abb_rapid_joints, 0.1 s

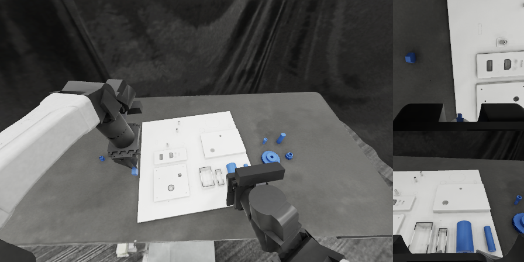R joints 29 74 25 22 21 11, 325 -130 67, 90 9 -43, 10 -100 -1, 50. L joints -11 121 109 -72 -1 -13, 384 169 97, 12 0 -99, 3 -100 1, 9. Camera 157 -11 544, 61 -2 -79, -6 -100 -2
T_ROB_R: MoveAbsJ [29.1,73.9,24.7,22.1,20.9,11.2], vmax, fine, tool0;
T_ROB_R: g_MoveTo 49.9;
T_ROB_L: MoveAbsJ [-11.0,120.7,109.5,-72.1,-1.1,-12.9], vmax, fine, tool0;
T_ROB_L: g_MoveTo 9.0;

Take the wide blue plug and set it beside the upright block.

T_ROB_R: MoveAbsJ [28.3,75.5,24.3,23.3,20.2,10.4], vmax, fine, tool0;
T_ROB_R: g_MoveTo 49.7;
T_ROB_L: MoveAbsJ [-6.5,124.2,110.4,-71.9,-0.1,-5.7], vmax, fine, tool0;
T_ROB_L: g_MoveTo 0.0;
